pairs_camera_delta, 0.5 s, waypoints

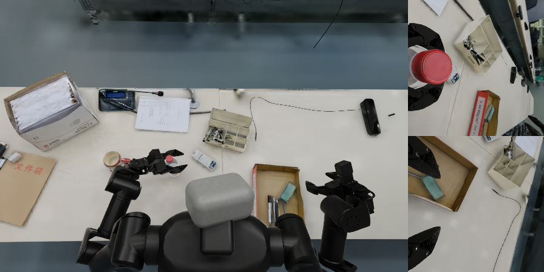R 478 178 1102, -21 -17 96, 93 -34 14, 92. L -95 115 1226, 82 -9 57, 34 88 -35, 52. Camera 1311, 2 -38 -92

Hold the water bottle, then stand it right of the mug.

L: position x=+1 y=+3 z=+3 rotation rx=-0.3 ry=-0.9 rz=+0.3 grip=-35
